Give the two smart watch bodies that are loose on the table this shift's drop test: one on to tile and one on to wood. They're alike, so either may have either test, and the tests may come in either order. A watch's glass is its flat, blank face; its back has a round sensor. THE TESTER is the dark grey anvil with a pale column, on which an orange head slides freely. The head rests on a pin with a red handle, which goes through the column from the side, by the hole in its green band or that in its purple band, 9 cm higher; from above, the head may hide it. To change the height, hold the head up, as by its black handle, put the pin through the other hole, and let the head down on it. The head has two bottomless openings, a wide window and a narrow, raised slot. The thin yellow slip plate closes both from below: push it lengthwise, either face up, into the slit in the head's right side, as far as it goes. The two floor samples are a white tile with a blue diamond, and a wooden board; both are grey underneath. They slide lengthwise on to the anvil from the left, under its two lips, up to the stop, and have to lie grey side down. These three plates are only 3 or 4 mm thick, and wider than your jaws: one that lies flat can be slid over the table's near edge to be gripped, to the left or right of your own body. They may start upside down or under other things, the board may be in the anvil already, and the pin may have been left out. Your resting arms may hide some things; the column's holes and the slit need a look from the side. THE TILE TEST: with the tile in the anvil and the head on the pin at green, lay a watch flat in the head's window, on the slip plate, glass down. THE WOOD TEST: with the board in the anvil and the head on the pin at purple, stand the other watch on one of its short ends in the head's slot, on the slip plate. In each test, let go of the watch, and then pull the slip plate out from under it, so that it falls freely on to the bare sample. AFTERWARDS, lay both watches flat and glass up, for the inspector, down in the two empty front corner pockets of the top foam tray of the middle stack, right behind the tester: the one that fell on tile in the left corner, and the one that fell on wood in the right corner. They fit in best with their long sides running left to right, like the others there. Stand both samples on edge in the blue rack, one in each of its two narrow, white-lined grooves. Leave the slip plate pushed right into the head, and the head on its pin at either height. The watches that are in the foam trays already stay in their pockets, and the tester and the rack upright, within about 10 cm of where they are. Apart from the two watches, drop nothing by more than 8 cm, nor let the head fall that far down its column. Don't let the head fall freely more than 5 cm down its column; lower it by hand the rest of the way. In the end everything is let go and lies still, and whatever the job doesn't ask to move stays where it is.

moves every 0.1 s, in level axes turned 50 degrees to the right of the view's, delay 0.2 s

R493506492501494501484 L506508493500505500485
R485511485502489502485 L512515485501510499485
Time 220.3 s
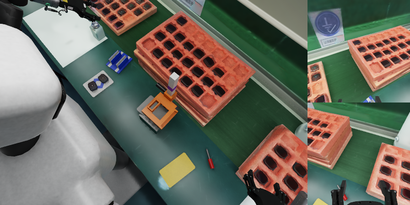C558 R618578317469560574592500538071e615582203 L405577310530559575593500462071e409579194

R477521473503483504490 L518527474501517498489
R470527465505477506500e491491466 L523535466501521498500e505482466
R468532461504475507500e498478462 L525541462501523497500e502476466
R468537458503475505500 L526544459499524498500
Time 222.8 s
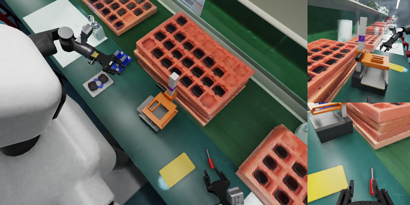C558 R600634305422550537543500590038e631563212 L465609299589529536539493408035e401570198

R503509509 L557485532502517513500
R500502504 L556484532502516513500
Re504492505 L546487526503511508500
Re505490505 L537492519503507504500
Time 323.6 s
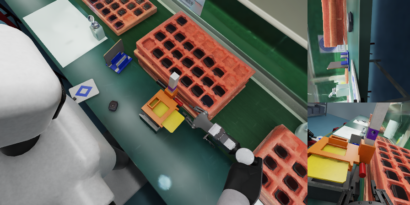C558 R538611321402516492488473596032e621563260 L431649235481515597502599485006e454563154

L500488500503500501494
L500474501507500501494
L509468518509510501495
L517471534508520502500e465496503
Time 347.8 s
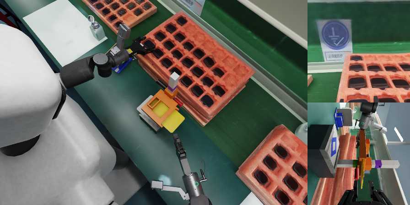C558 R552607292408496538502400496033e637549224 L446613346497526597600502503063e427595203

R540504496518496509508 L514483472510509512461
R531503500509499504500 L522495469511514516472
R522499507500504501500e490518476 L525500469513516519491
R503495505490504496500e504487486 L525503469513516520500
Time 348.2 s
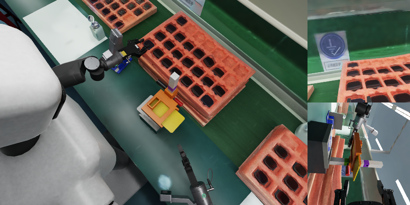C558 R565608290407482532512403478059e634557219 L451605336505513599598517493026e421590196

R492493508483505492500 L525505469513516520500
R487492501485501492500 L524506470513516520500
R490496497490500494500 L524509471513516520500e491489496
R495499497495500497500 L524511471514515520500e495494498
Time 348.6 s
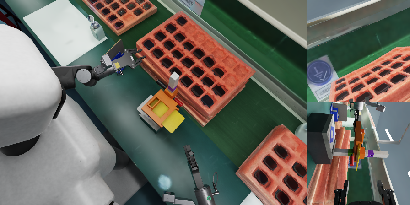C558 R564605294408495540503400495059e635552215 L461604324527496596585548478025e414582191

R497501496 L522514471514515520500
R499501498 L523518472514516520500
R499500500 L522520473514515520500
L522523473514515520500
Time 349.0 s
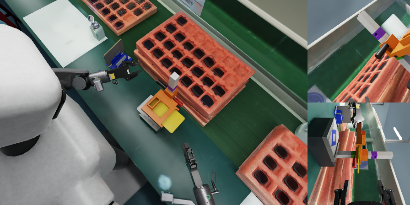C558 R563605293408499540500400499059e637546217 L472609311551487585561575474025e411580192

Re499504494 L523526473514516519500
Re498505493 L523529474515516519500
L522530474515515520500
L522529475514514519500
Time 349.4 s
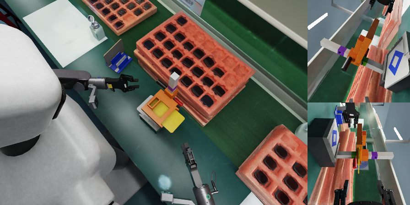C558 R563605293408499540500400499059e637546216 L483620299573489567530594482025e410581196

L522528475514515518500
L520520484510511513500
L517512494507507509500
L519505502504503505500
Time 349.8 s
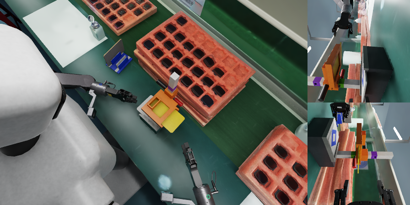C558 R563605293408499540500400499059e637547216 L491631289586498550504600497025e410583200

L520502508
L520498510
Re498504494 L518497510
Re498504494 L510498506501501500475
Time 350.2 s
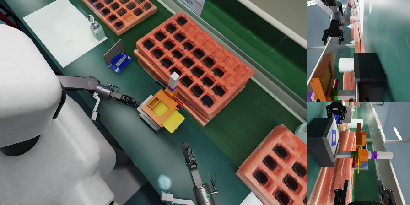C558 R563605293408499540500400499059e637547215 L499633291588501548499600500025e412586202

L504498503501501500475
L500499502501500500486
L501500501
L501500500
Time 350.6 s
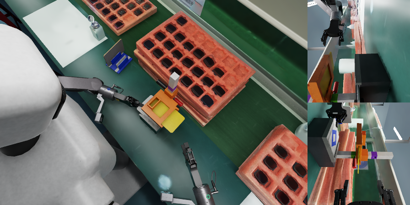C558 R563605293408499540500400499059e637548214 L501633292588501547499600500004e414587204

hold
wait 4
L494499500
L488499499
L477499498
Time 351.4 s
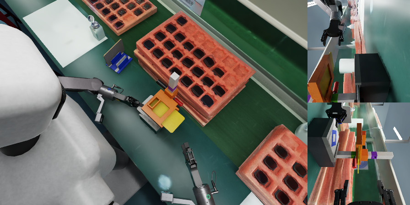C558 R563605293408499540500400499059e637548214 L501633292588500547499600501004e413587203

L470500497
L464500497
L461500497
L460500497
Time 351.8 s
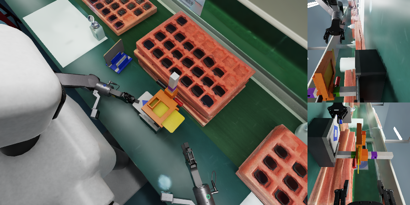C558 R563605293408499540500400499059e637548214 L491632291588500547499600501004e409583203

L460500497
L461498493498497498497
L462495489496494496497
L460491478491488490497
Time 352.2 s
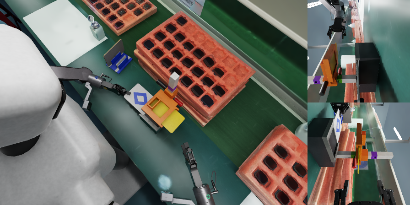C558 R563605293408499540500400499059e637548214 L475632289587499549501600500004e404577202

L456486470488483485497
L457486463486481483497
L457486463486481483497
L459486466486481483497
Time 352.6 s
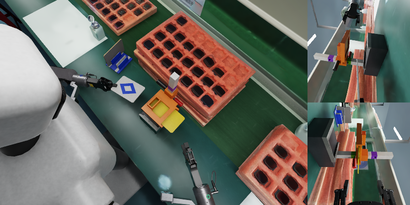C558 R563605293408499540500400499059e637548214 L458626280573492568522597488004e400567194

L461486470486481483497
L467488478486482482497e506475472
L471489485486483482497e511479471
L474489496487481481497
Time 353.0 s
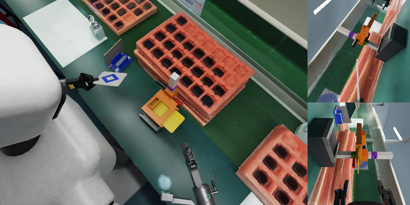C558 R563605293408499540500400499059e637548214 L442621269550492586550584480004e399555184

L479490502488482481497
L486492511488483480497
L490493518488483480497e499489496
L497493527489484480497e499495500
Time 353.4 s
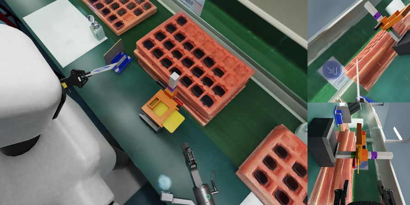C558 R563605293408499540500400499059e637548214 L432618270522500598576563483004e401549178

L499494532490483479497
L503494537490484479497
L505494539491484479497
L505493541491484478497
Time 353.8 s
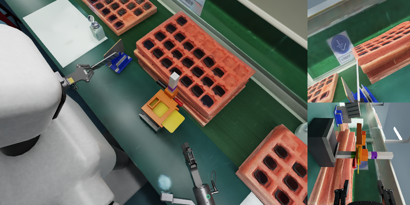C558 R563605293408499540500400499059e637548214 L429618281497515599593536497004e400548179

L504493541491484478497
L504492537493487482497
L504493533495489485497
L503501521498493491497e512526501
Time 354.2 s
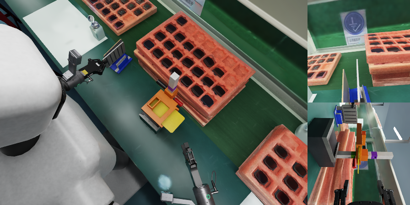C558 R563605293408499540500400499059e637548214 L430619296482533592598509516004e401555181

L502505512501497496497e512520499
L499507504
L498502502
hold
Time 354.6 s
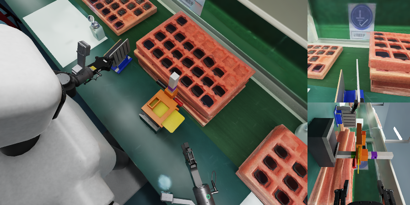C558 R563605293408499540500400499059e637548214 L430621301479537590597501522004e404562182

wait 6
L500500500502500501497
L500505500
L501513499
L500514500
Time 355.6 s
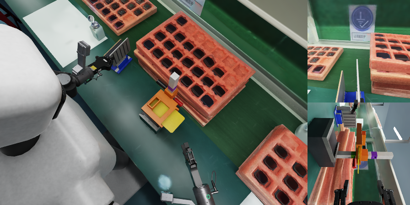C558 R563605293408499540500400499059e637548214 L430621301479536591597501522004e405564182

L500514500
L501513500
L501512500
L501509500
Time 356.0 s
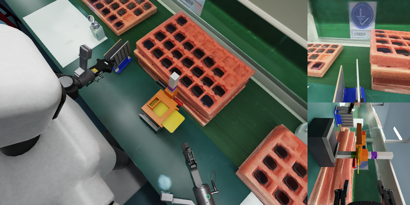C558 R563605293408499540500400499059e637548214 L430627301479536591597501522004e406567182

L500508500
L500504500500500500517
L501502499500500500517
L501500499500500500514
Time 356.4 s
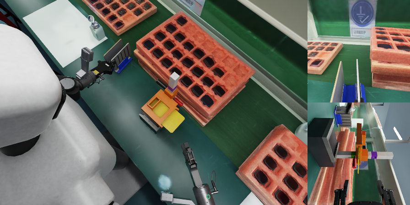C558 R563605293408499540500400499059e637548214 L430630301479536591597501522006e407568182

hold
hold
hold
hold
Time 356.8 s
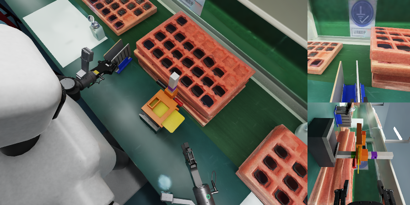C558 R563605293408499540500400499059e637548214 L430630301479536591597501522020e407567182

L503497488
L505492478
L506492476
L505493479e502486486
L502497488e503493491
L500499496
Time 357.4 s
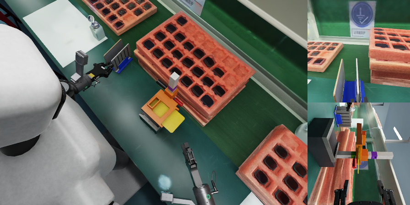C558 R563605293408499540500400499059e637548214 L432627293479535591597501522020e407563179

hold
hold
hold
hold
